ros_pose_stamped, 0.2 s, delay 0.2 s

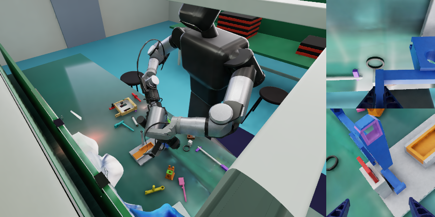R 281 -32 80, 19 80 -56, 88 -39 -27, 70. L 289 148 111, -42 -7 -91, 18 -98 0, 10. Camera 644 618 871, -39 -65 -65, -86 51 0
right_pose: {position: {x: 0.2809, y: -0.0316, z: 0.0799}, orientation: {x: -0.774, y: -0.427, z: -0.315, w: 0.346}}
right_gripper: {position: 0.0701}
left_pose: {position: {x: 0.2886, y: 0.1480, z: 0.1106}, orientation: {x: 0.973, y: 0.086, z: -0.215, w: 0.019}}
left_gripper: {position: 0.0099}

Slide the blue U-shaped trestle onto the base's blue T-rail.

right_pose: {position: {x: 0.2811, y: -0.0318, z: 0.0799}, orientation: {x: -0.773, y: -0.428, z: -0.315, w: 0.347}}
right_gripper: {position: 0.0698}
left_pose: {position: {x: 0.2901, y: 0.1390, z: 0.0986}, orientation: {x: 0.973, y: 0.085, z: -0.215, w: 0.018}}
left_gripper: {position: 0.0000}
